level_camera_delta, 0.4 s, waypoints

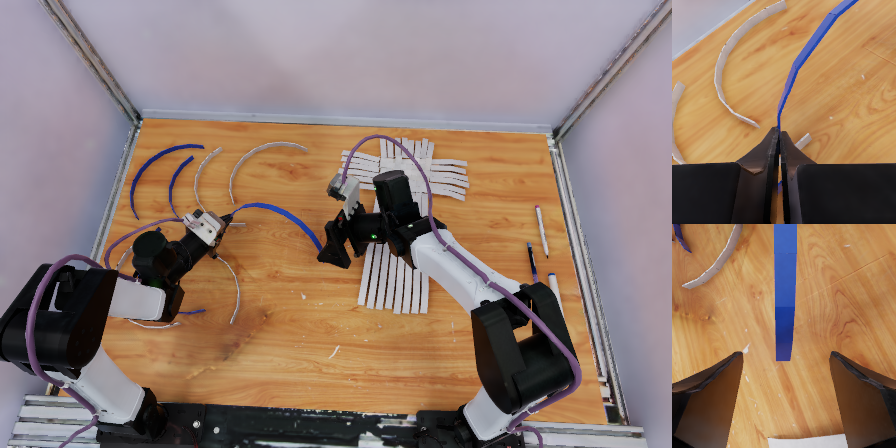R -15 757 297, -84 51 17, 40 39 83, 70. L -243 788 370, 57 16 81, 75 29 -59, 1. Camera 855, 0 91 41, 100 0 0

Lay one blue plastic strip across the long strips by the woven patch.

R490495503502500502501 L495481510510494498499
